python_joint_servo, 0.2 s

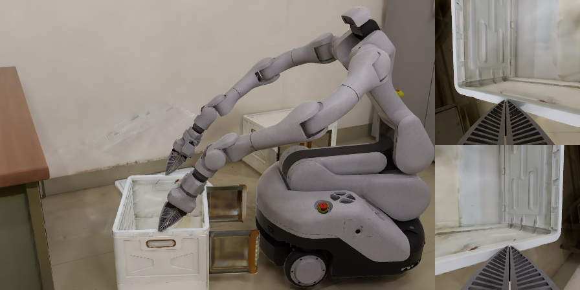R joints 14 -39 -96 -70 6 -29 23, 720 -250 311, 57 2 -82, 82 -1 57, 0. L joints -8 37 85 -66 4 26 -28, 728 239 310, 57 -4 -82, -82 1 -58, 0. Base. Camera 629 1651 1133, -7 -94 -34, -100 7 0
right.servo_j([0.252, -0.687, -1.672, -1.214, 0.110, -0.507, 0.393])
right.gripper.move(0.000)
left.servo_j([-0.142, 0.654, 1.476, -1.154, 0.070, 0.454, -0.492])
left.gripper.move(0.000)
base.move(0.000, 0.000, 0.000)

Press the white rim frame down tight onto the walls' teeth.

left.servo_j([-0.142, 0.655, 1.477, -1.156, 0.070, 0.454, -0.492])
